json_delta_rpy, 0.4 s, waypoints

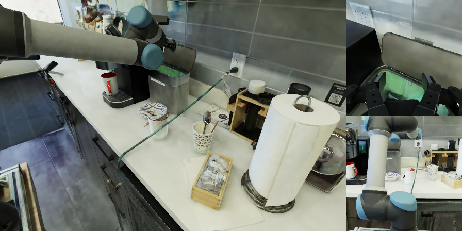R 829 163 320, 73 38 -56, 47 -88 0, 59. Camera 225 -577 555, 55 63 -55, 75 -66 1

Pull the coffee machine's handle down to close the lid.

{"arm": {"position": {"x": -0.7, "y": 2.0, "z": 7.1}, "rotation": {"roll": 0.1, "pitch": -0.3, "yaw": 0.3}}}
